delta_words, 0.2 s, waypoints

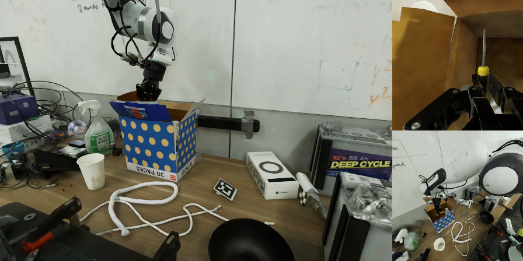R -197 196 775, -32 94 -15, 35 26 90, 15. Camera 451, -1 35 94, 100 2 0

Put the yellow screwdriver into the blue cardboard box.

R right 1 down 46 away 8 tipaway 1 ccw 1 tipleft 1 close 15
